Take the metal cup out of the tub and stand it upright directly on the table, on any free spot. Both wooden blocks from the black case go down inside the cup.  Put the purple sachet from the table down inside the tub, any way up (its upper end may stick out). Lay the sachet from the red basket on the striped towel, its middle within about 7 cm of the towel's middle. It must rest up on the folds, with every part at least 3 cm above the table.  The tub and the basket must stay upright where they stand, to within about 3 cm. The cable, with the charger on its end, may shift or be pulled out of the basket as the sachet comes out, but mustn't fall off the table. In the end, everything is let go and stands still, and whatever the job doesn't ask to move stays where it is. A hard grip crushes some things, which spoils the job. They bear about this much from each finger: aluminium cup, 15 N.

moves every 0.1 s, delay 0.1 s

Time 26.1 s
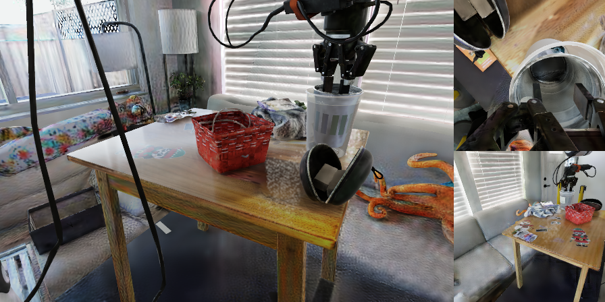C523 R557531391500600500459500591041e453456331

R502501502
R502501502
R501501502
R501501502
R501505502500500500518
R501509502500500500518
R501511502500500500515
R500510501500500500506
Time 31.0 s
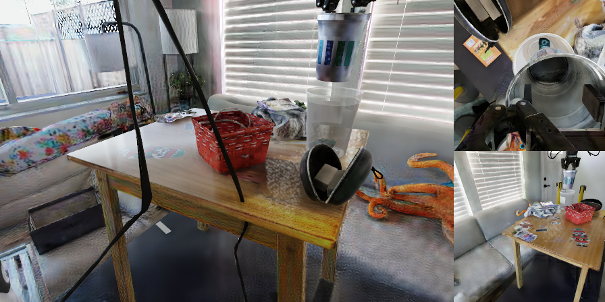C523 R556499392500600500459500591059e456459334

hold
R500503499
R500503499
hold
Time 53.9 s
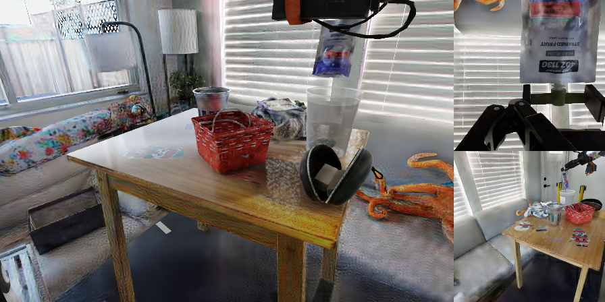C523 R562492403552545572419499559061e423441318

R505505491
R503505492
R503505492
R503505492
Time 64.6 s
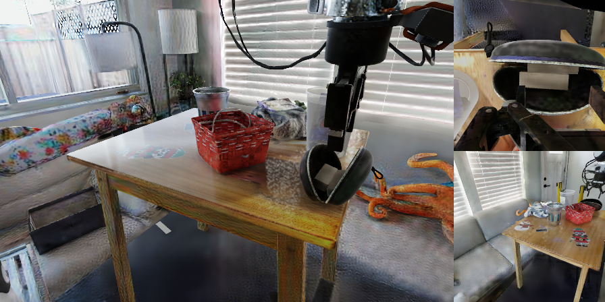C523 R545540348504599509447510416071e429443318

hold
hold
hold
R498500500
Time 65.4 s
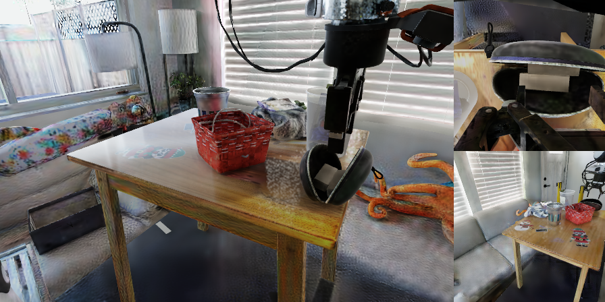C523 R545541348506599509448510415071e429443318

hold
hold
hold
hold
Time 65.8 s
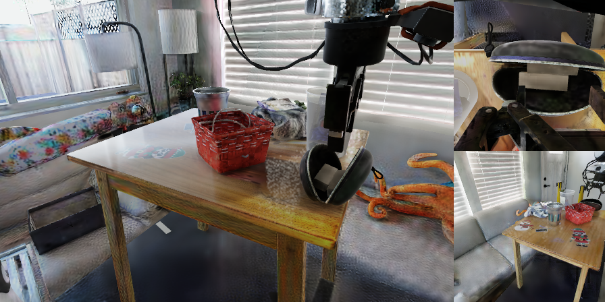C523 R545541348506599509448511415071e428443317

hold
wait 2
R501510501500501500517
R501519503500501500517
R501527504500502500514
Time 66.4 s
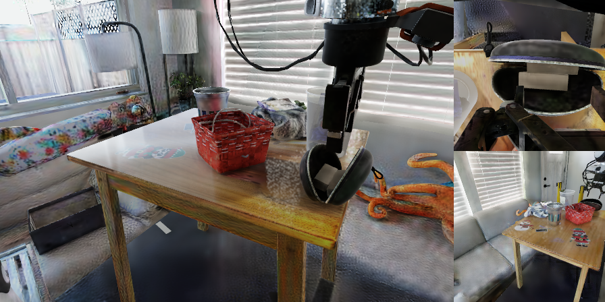C523 R545542348506599509447511416083e428443318

R502533504500502500505
R503535504
R504534504
R505525503
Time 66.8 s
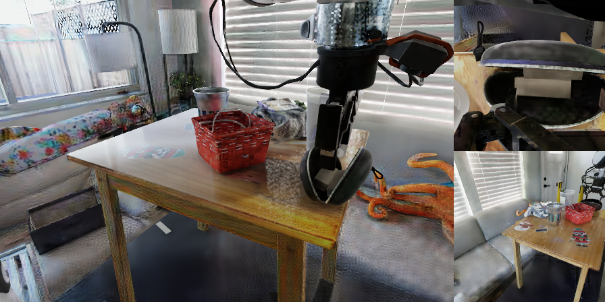C523 R544551348506600508446510416088e430443320

R505522503
R505519503
R505518502
R505517502
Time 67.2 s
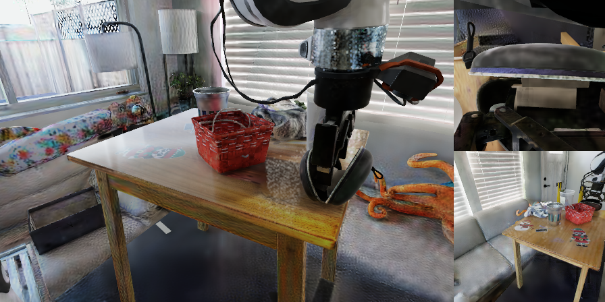C523 R544556349506600507444509417088e432444322

R506514503501498501500
R508511505
R509509507500498501500
R511509507496498503500
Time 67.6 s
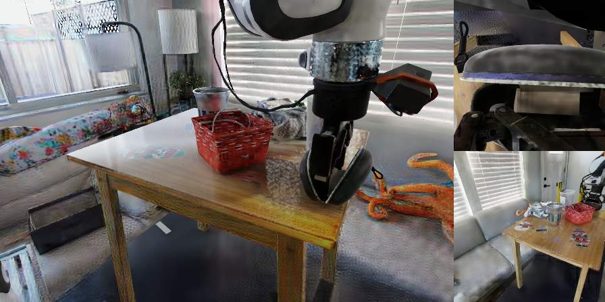C523 R543560349505600507444508418088e434445324

R512509507492498506500
R512507505492498505500
R511505503494499504500
R508504501496500503500
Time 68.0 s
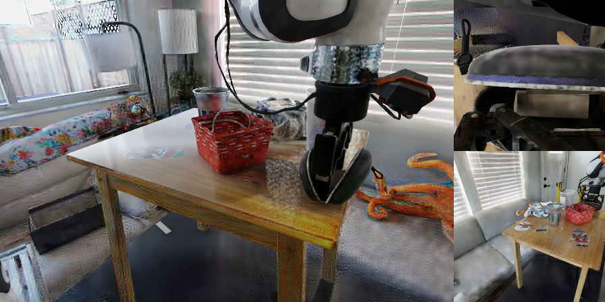C523 R545561351502600503445504416088e436446326

R506503500497500503500
R505500500497500503500
R505499500498500502500
R505499500
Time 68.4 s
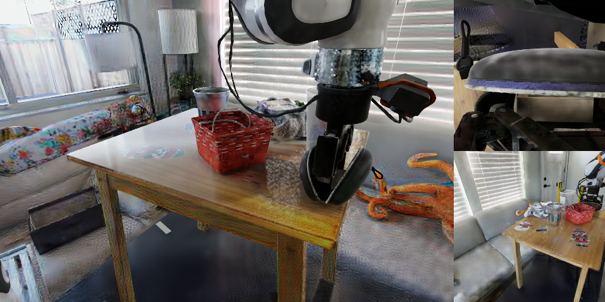C523 R545562351501600501445501416088e438447328

R504500500
R502501499
hold
hold
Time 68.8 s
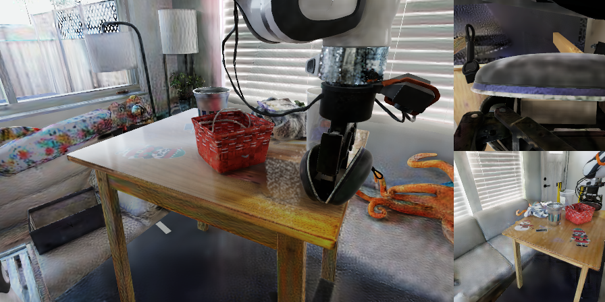C523 R546562351500600500445500416088e439448329

hold
hold
R499499501
R499499502
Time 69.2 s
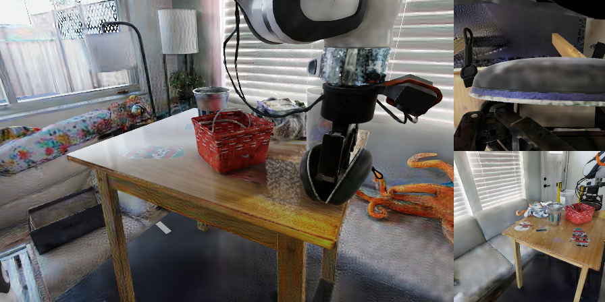C523 R547562350500600499445500416088e439448329

R498499502
R499499501
hold
hold
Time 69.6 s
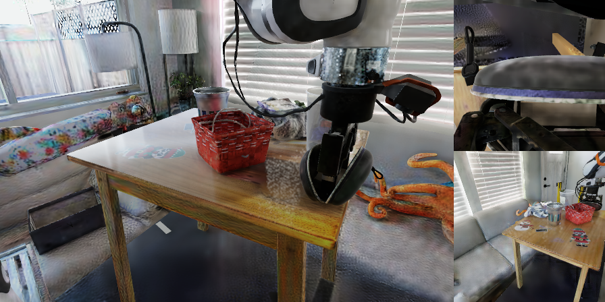C523 R547562351500600499445500416088e439448329

hold
R499499501500500500460
R499499501500500500460
R499499501500500500460
R499500500500500500460
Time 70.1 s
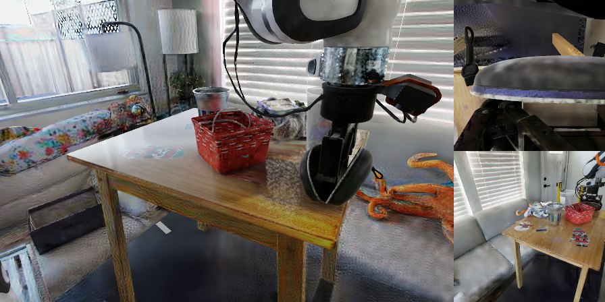C523 R547562351500600499445500416075e439448329

R499500500500500500460
R499500500500500500460
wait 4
R499492500
R498485499
R498479500503500504490
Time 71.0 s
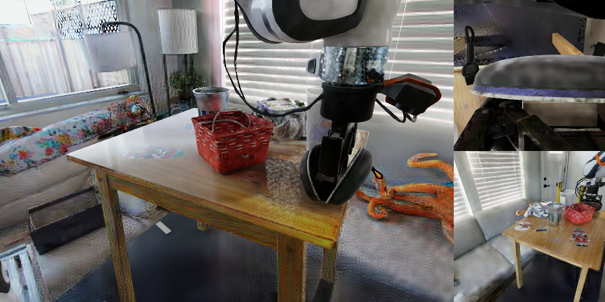C523 R546561351500600500445500416075e439448329

R498476499505500508490
R500476499509500513490
R503479500512499516490
R506482500513498517490
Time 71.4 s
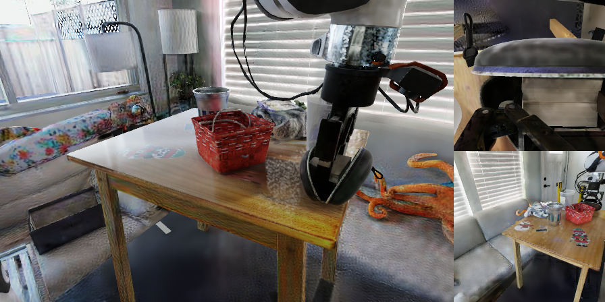C523 R542553351488599507444499417075e439448327

R509485500512498517490
R510480502507497510490
R510473504503497503490
R508462505497497494490
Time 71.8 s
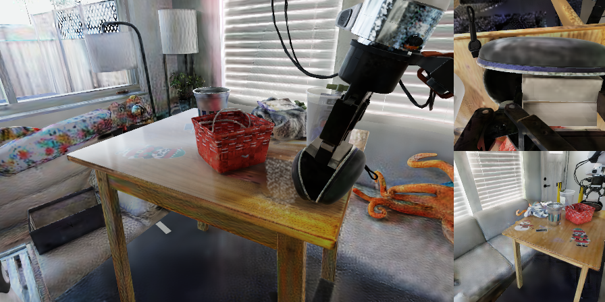C523 R542545350476596515444499417075e442449327

R505451505493497489490
R502460503494498490490
R500473504497500493490
R501490501499500496490
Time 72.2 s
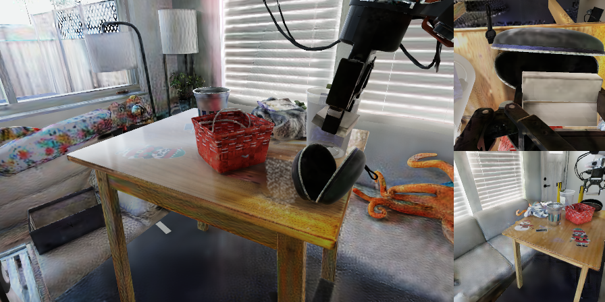C523 R543532352484598510446500416075e438447325

R501503498
R501509498
R502509498
R504506500
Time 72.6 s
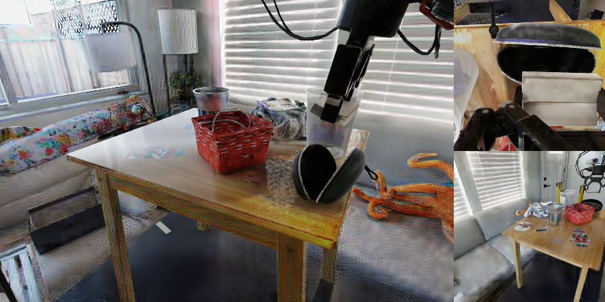C523 R542532351484598510446500416075e436446324

R505503500
R505501500
R504501499
R502501499
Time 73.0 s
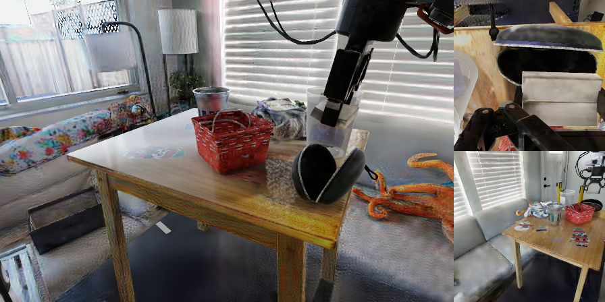C523 R543533351485598510446500416075e436446324

hold
hold
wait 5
R487499507499499499490
R474498514
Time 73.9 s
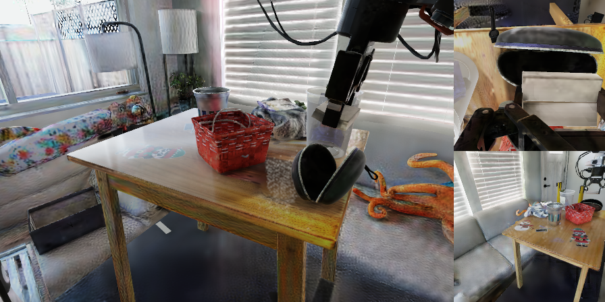C523 R543533351485599509446500416075e436446324

R461498520499497498490
R464496518
R459494518501497498490
R455494517502498498490
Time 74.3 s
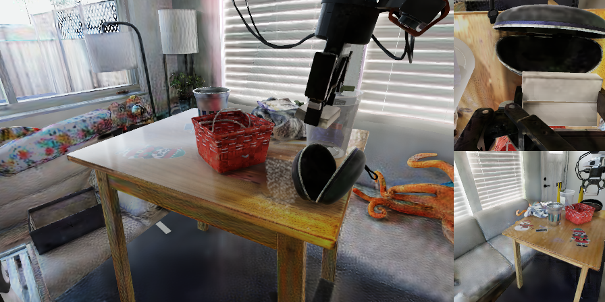C523 R535534357486599506448498414075e431444321

R451495518501498498490
R460496514501498498490
R458496515501498498490
R456497516501498498490
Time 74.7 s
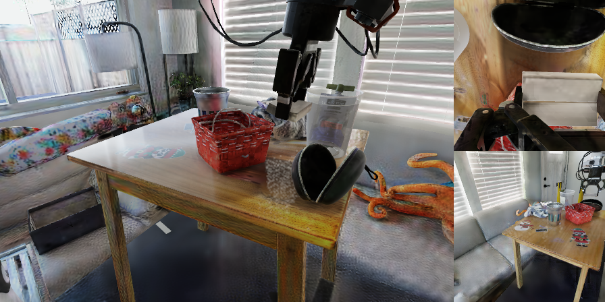C523 R525533362488599505450499413075e423442316

R452497519501497497490
R461498514501498498490
R459497515501497498490
R458497515501498498490
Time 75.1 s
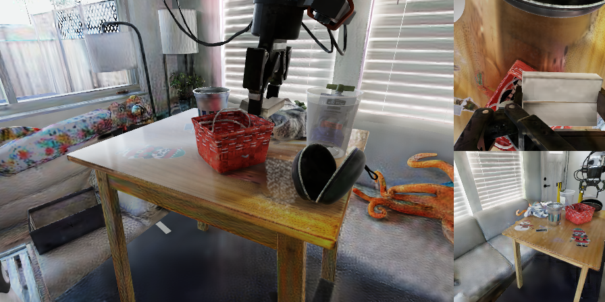C523 R514533367489599504453499412075e417440311

R454498517501497498490
R463498513501498498490
R461498514501498498490
R459498514501498498490
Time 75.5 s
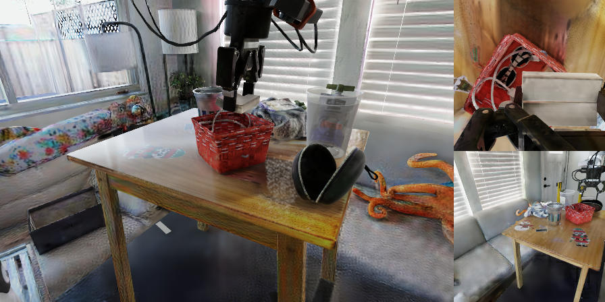C523 R504532373491599504455499411075e411440307

R454498517501497497490
R463498513501498498490
R462499514501497498490
R461500514501497498490
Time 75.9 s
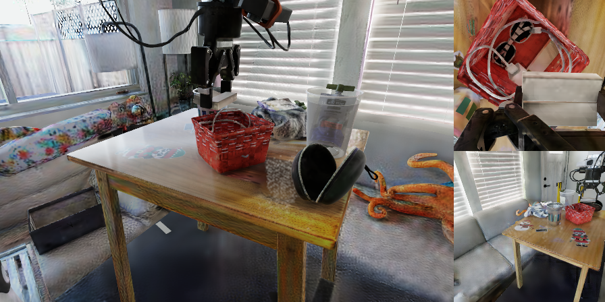C523 R493532378492600503457499409075e406441303

R456501517500497498490
R465501513
R464502514500498498490
R463505514501498498490
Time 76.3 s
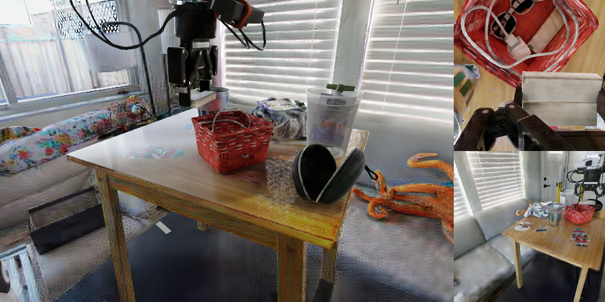C523 R483532383494600502460499408075e402441300

R458507517501498498490
R466506513
R465508514501498499490
R464510515
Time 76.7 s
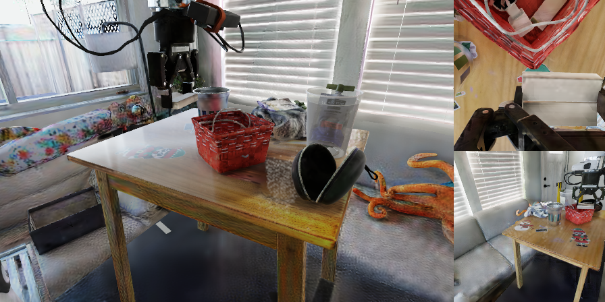C523 R473535388496600500462499407075e400442299

R459513519501499499490
R466510515
R464511516502499500490
R463513517
